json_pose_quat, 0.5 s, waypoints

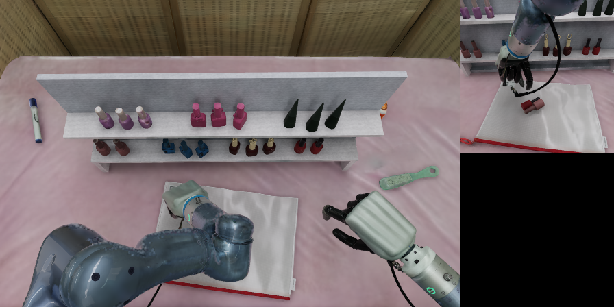R 335 -219 200, -10 71 -70, 65 58 49, 25, tips -28 94 114, -47 121 133, -43 80 86, -55 81 70, -70 83 57. L 370 40 67, -19 -41 -89, 74 54 -41, 33, tips 6 93 119, 22 124 140, 25 80 89, 38 82 73, 54 83 61. Camera 222 -27 857, 36 1 -93, 2 -100 0
{"right": {"position": [0.335, -0.219, 0.200], "rotation": [0.179, -0.304, -0.871, -0.343], "gripper": 0.025, "thumb": [-0.028, 0.094, 0.114], "index": [-0.047, 0.121, 0.133], "middle": [-0.043, 0.080, 0.086], "ring": [-0.055, 0.081, 0.070], "little": [-0.070, 0.083, 0.057]}, "left": {"position": [0.370, 0.040, 0.067], "rotation": [0.002, 0.419, 0.878, -0.232], "gripper": 0.033, "thumb": [0.006, 0.093, 0.119], "index": [0.022, 0.124, 0.140], "middle": [0.025, 0.080, 0.089], "ring": [0.038, 0.082, 0.073], "little": [0.054, 0.083, 0.061]}}

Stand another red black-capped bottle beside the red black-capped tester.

{"right": {"rotation": [0.178, -0.304, -0.871, -0.342], "gripper": 0.023}, "left": {"position": [0.335, 0.036, 0.036], "rotation": [-0.039, 0.380, 0.901, -0.207], "gripper": 0.041}}
